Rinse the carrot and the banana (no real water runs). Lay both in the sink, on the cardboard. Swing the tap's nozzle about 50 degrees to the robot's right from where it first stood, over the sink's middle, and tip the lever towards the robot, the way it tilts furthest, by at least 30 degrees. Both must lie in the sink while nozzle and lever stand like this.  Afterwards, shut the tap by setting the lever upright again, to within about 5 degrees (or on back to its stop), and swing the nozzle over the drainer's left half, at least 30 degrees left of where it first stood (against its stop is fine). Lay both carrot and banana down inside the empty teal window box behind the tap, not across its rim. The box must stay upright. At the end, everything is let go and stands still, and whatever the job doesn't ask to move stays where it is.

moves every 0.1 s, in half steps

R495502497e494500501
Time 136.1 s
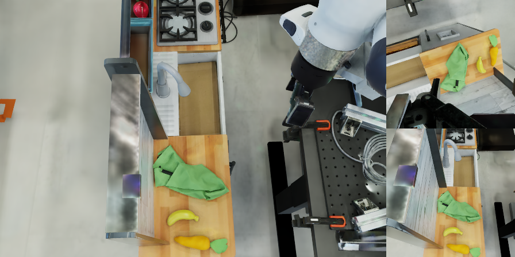C571 R549676320489598481478479405085e663566308

R481512482497500501500e476500503
R460526463493500500500e449500504
R432544440487500501500e416504503
R407566420486500500500e379510497
R384590407486500500500e345520487
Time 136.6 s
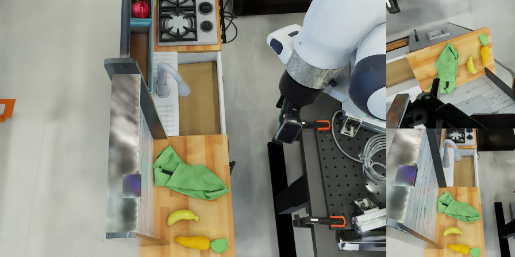C571 R542682310488596476478474406085e654567308

R372614396488500499500e319534467
R367638386492500497500e305552445
R368662377498500499500e300572417
R375680379507502500500e308594384
R384692385515500503500e324616357
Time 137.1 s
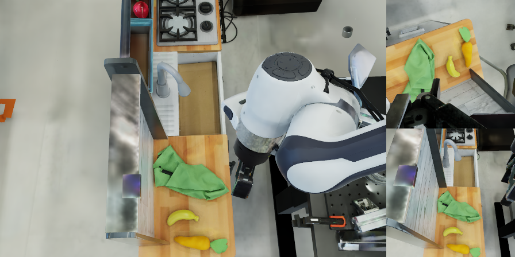C571 R524707287489595472475470408085e626575297

R396698393522500507500e349636337
R408698404528496512500e378652323
R419690413532494517500e412664320
R431676424534492521500e444670322
R438658434535490524500e474670332
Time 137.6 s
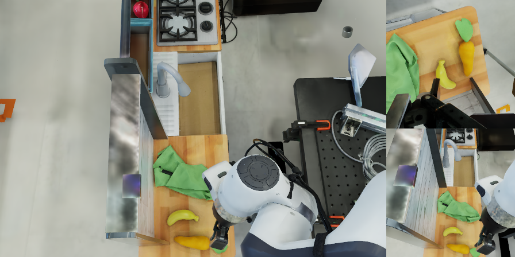C571 R515741267484598486477483404085e608598268

R446636444535486526500e496664350
R452614453533486527500e512652373
R456590461529486525500e519632397
R460566473523488520500e520608424
R464540485516490516500e514578451
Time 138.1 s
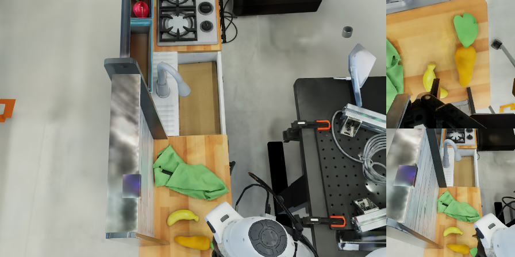C571 R512761257473596502486498401085e610621247

R467518495508494513500e508548474
R472504503503496509500
R476496503501498506500
R481492504
R483494500
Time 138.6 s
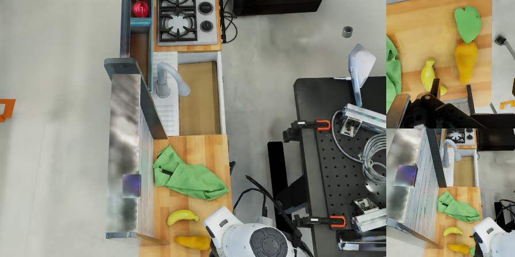C571 R509763257470595505487501401085e611626244

R488496499
R491500499
R496502499
hold
hold
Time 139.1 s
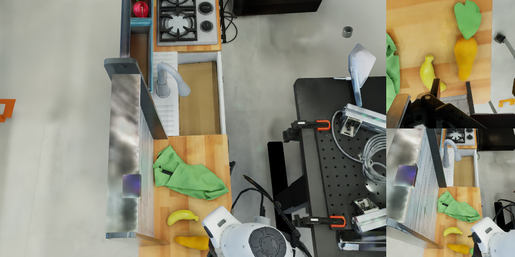C571 R508762257469595505487501401085e610626244

hold
hold
hold
hold
R502528501498500499467
R503560502498498499467
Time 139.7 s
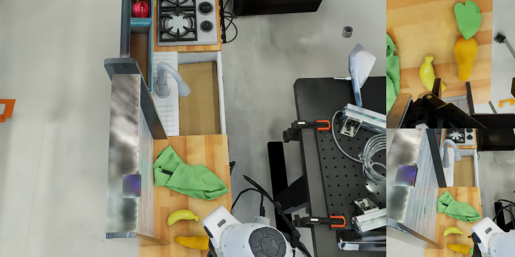C571 R508763257469595504488501401078e610628244

R503570502498498499470
R496584502500498500479
R488580504499500502487
R480572501
R480552501
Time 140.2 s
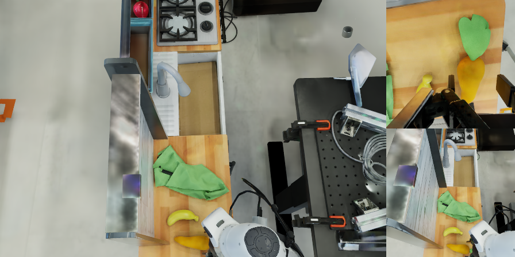C571 R509776258471596504489501401052e607637244

R478542500
R478534497
R479530498
R482528498
R484526499
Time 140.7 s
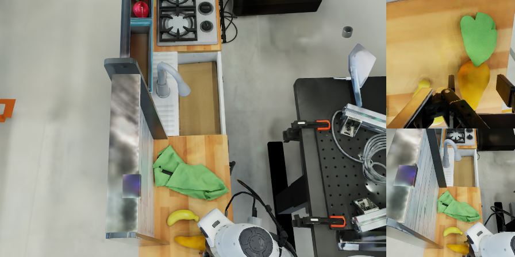C571 R507782258471596504490501401052e605643245

R486524500
R486524500
R488520499
R488516499
R489512498498504503500
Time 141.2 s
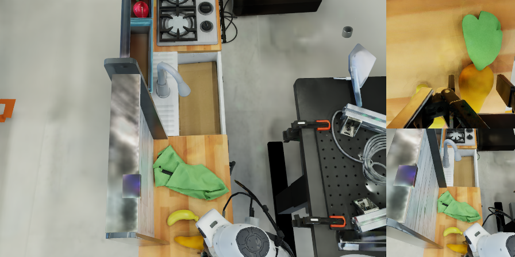C571 R506785258471595504490501400052e604646246

R491508499498504503460
R493506500498506503460
R493504500498506503460
R496504499498506503460
R496504499498506503468
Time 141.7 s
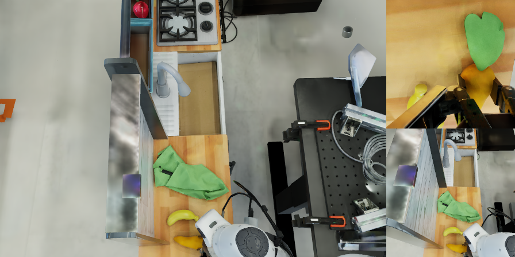C571 R505786258470595504490501400029e604647246

R496504499499504502471
R497502501499504502471
R498502499500502500471
R500500500
hold
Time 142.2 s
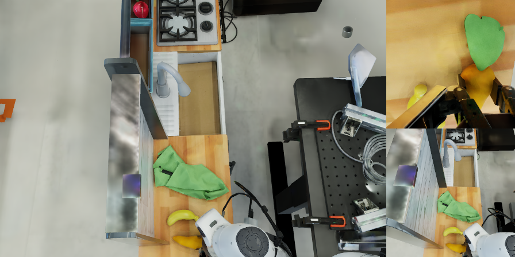C571 R505786258469595504488500401029e603647247

hold
hold
hold
hold
hold
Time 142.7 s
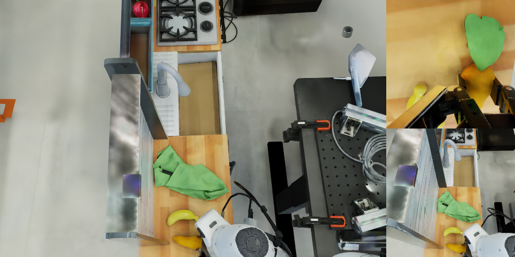C571 R505786258469595504488500401029e603646247

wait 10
R506462502
R509422504
R515380520500502500490
R522348532498504499490
R531370557498508496490
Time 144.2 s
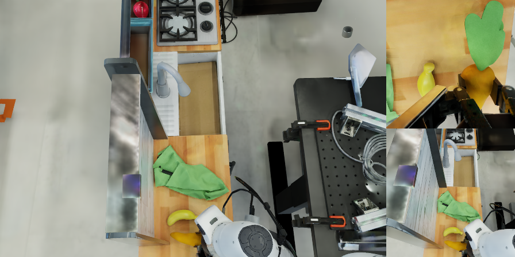C571 R503774260467594506486501401029e605638246

R542404577496510492490
R548438593496510492490
R540464573497506493490
R534478571496506495490
R527486571495508497490
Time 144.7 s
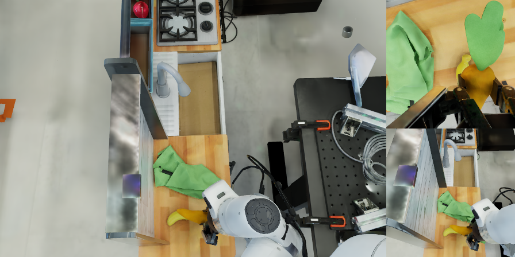C571 R509766275470595509479502402029e604627250

R524490579492510497490
R516488562494508498490
R514488565493508500490
R514486568493508500490
R519488576491510499490
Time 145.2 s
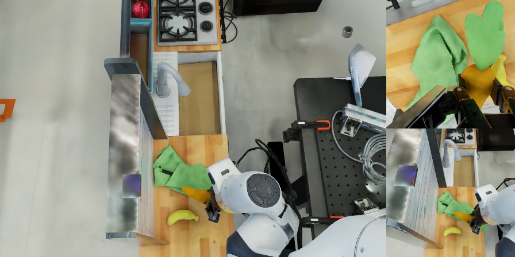C571 R511767290472596511471503404029e601626254

R514488558491506499490
R513488562491508499490
R514488565493508500490
R516488576493510500490
R514488558492506502490
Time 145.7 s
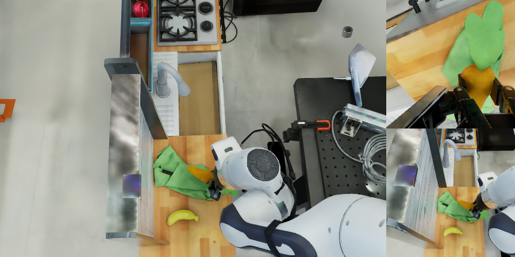C571 R514768303475596512464502407029e597625259

R511488563492508502490
R510486567493508503490
R512486578493510503490
R509486562493508503490
R508488566494508501490
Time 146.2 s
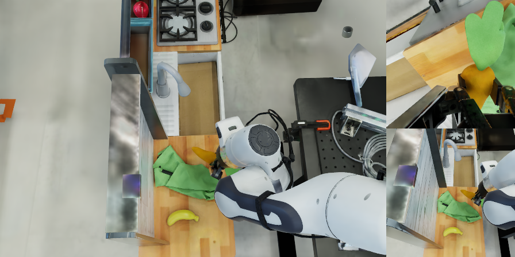C571 R517769319477596513456502410029e593625265

R508488571494508501490
R510490582496510502490
R507492565496506502490
R508494571496508502490
R506498577498508503490
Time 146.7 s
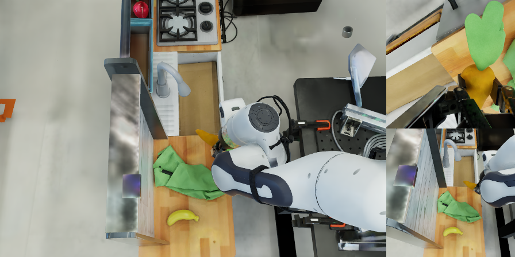C571 R520768332479597514450501414029e590625271

R508498588498510503490
R503500570498506503490
R501500573498508503490
R495502579499508504490
R493502589499508504490
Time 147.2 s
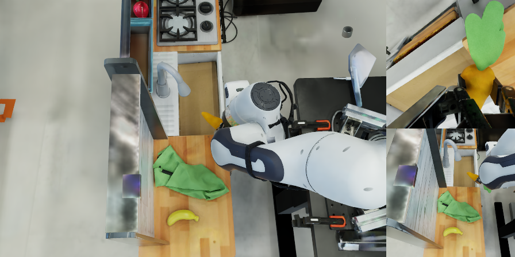C571 R523769344481597515444502417029e587626276

R488504571498506506490
R482506577498506506490
R477508581498506506490
R473508593501508506490
R474508574501504506490
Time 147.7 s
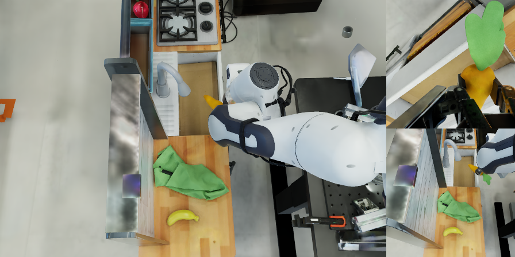C571 R524770359482597516438501422029e584629283

R472510577502506504490
R468512582501506503490
R466514593501506503490
R468512575
R467514581502506501490
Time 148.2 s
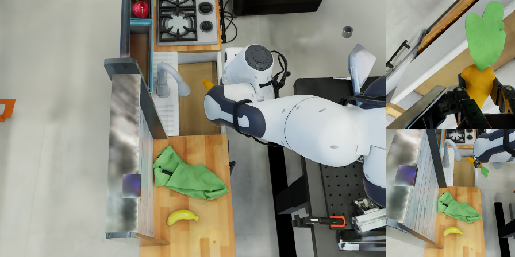C571 R522772374482597518434502425029e581636291

R464514585502508501490
R462516592503508502490
R447526585503508502490
R434536576503506502490
R419544549
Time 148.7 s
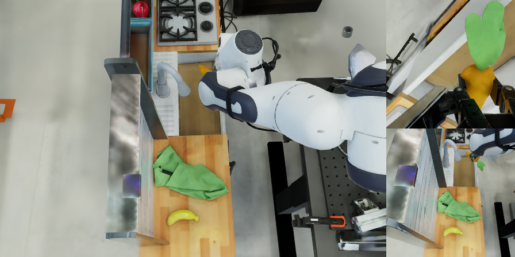C571 R518775388483597520429502429029e580644299

R409548528
R413556511
R420562501
R439570497e508582542
R455574496e511574544
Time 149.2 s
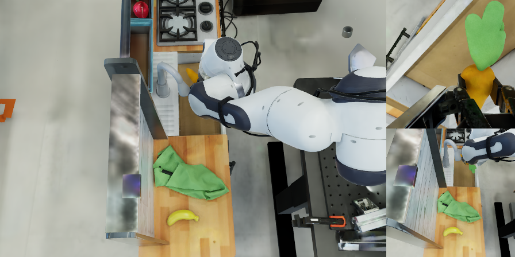C571 R507785389484596521429504430029e580657304

R463576494
R466572494
R468572493
R471568493501498506490
R473562494501498506490e519556544
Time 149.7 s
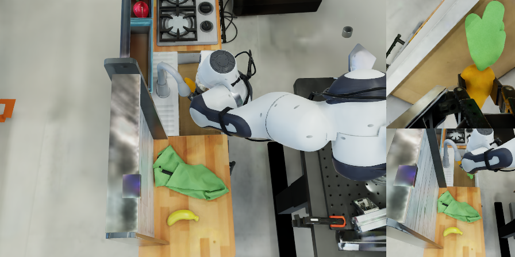C571 R506798386485597520429504430029e582667309

R473544496501498506490e514538543
R472536498500498507490
R473526501500498507490
R476522500500498507490
R478524497
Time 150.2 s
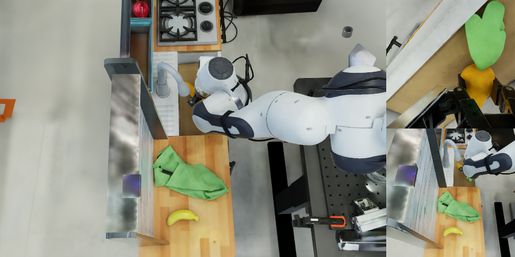C571 R505804386485597521429504429029e584672313

R481526497e511524529
R482526495e513522531
R482524498
R480516501
R482510502
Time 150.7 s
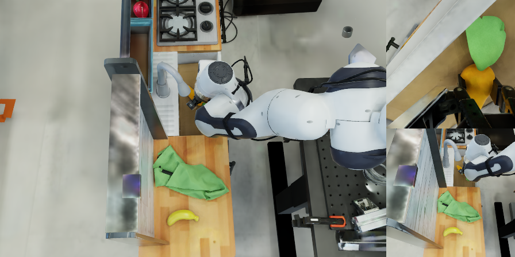C571 R505808385484597521430504429029e585674316

R484508499
R487508498
R487508498
R487508498
R489508498
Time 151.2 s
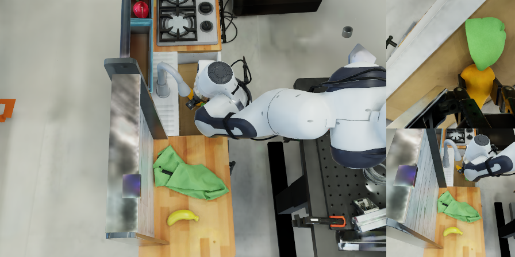C571 R504808385483596521430503429029e585675317

R494506498
R497506498
R499504497
hold
hold
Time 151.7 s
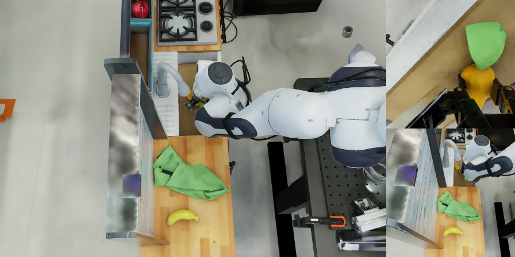C571 R503808385482596521430502429029e586676317

hold
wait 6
R501502498498500499523
R501502498498500499523
R501502498498500499523
R501498503500500500517
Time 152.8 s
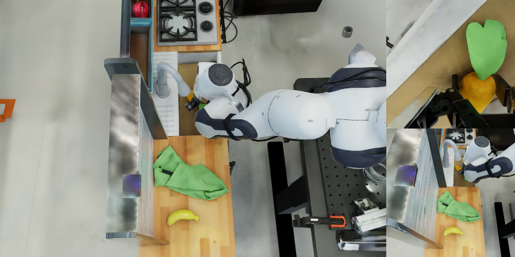C571 R503810384482596520430502429048e586677317

R499492509501500498508
R499490509
R499490509
R499490509
R498492506
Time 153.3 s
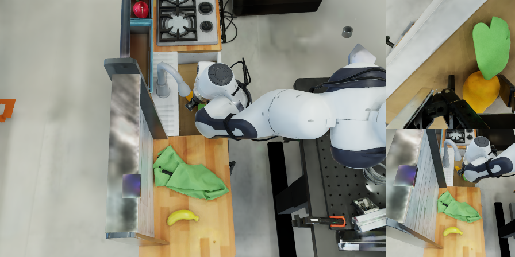C571 R503809385482596521430502429052e586677317

R498494503
R498496499
hold
R503466502
R504434508
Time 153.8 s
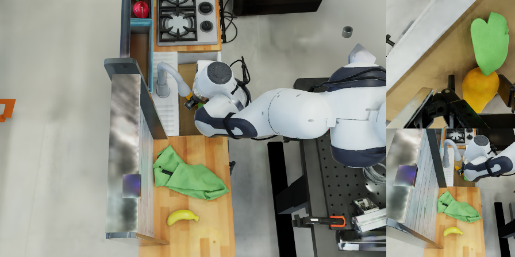C571 R502808386482596521430502429052e586675317

R509402511
R518382510
R549376495
R581376480e473314469
R613378461e483296469
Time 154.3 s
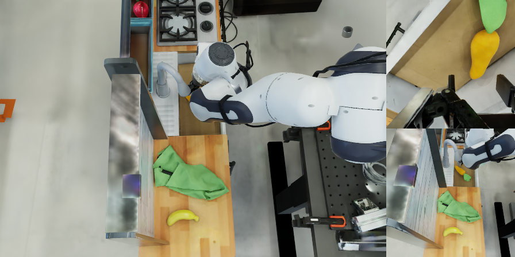C571 R504789391482596523429503430052e581658315

R599412454
R610408442494496498500
R603408413497490498500
R601404387498484499500
R580424397498484499500
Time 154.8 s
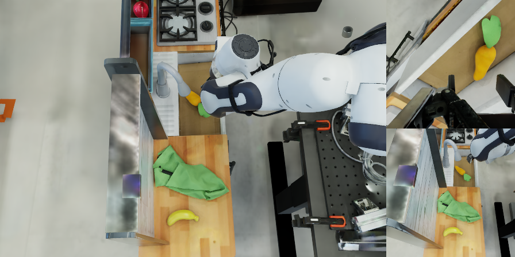C571 R517775384482596520431502428052e581635313

R561438392498482499500
R547452394498480499500
R541460393501480498500
R536468415503484499500
R532468413503482499500
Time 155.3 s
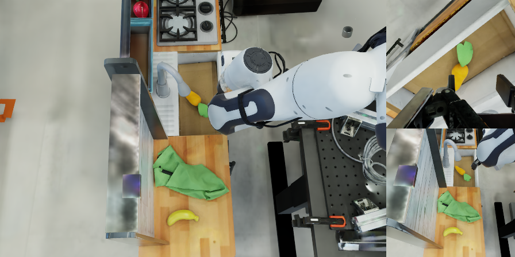C571 R520769367480597516438500421052e584622307

R529468411503480499500
R529466404503480499500
R527468421504484501500
R523468419504484501508
R520470414504482501508
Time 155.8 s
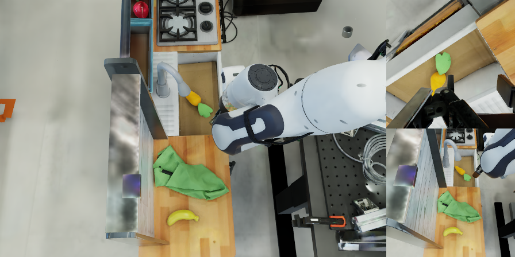C571 R520766352479597513446500416057e586616302

R515472406504482501507
R517474425504484501500
R511478423504486501500
R508480421504486501500
R501482413504486501500
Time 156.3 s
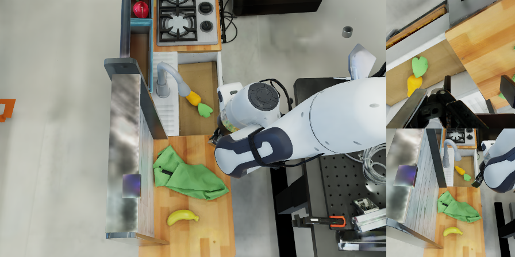C571 R518764337478597511454499411060e587614296

R505484428504488501500
R499488427504490501500
R496490427504492501500
R490490423506490502500
R491490438506492502500
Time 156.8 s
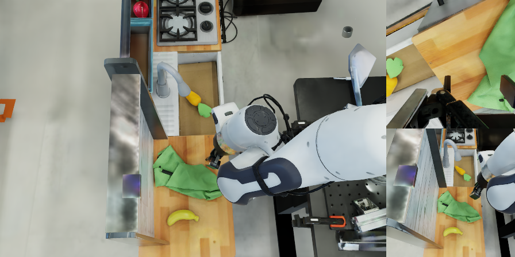C571 R514763321476597509460499408060e589613288

R486492435506492502500e514506440
R480494433504492501500
R473498426504490501500
R477502441504492501500
R477508438506490502500
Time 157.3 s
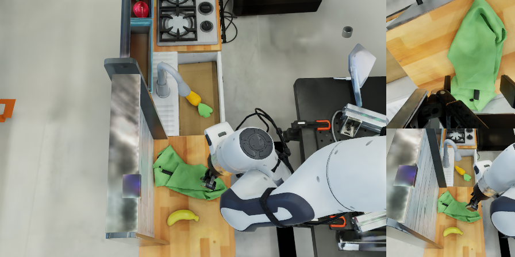C571 R510761307475597508465498406060e591614278

R476510435504490501500
R470510427504490501500
R474510442504492501500
R472510438506492502500
R472510438506490502500
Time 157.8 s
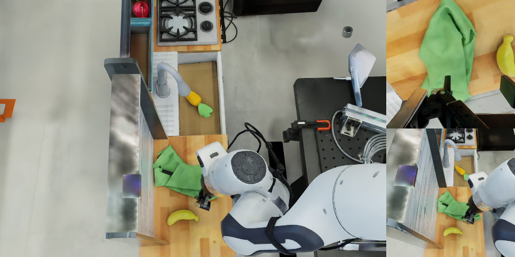C571 R505761294475597506471499404060e593617271

R471510437506490502500
R473510440503492502500
R481510460503494502500
R484510470503496502500
R487508477504496501500
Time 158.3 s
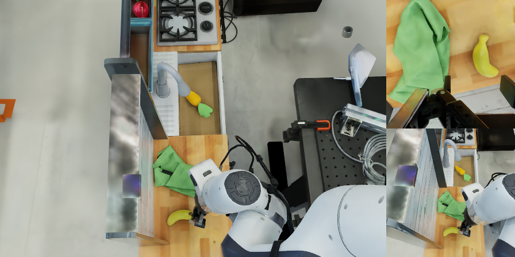C571 R501762284474596505475499403060e595620266

R487508477504496501500
R487506477504496501500
R490508479
R491508482
R492508483503496502500
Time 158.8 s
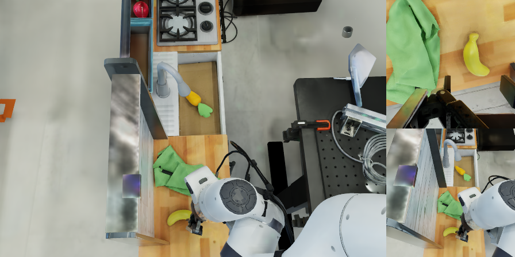C571 R499762280474596505476499403060e595621263

R492508483
R493508486
R495508489
R497506493
R499506497
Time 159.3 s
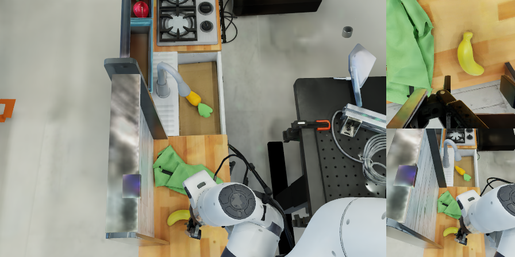C571 R498762277473596505477499403060e596622263

R500506500
R500506500
R500506500
R500506500
R501504498
hold
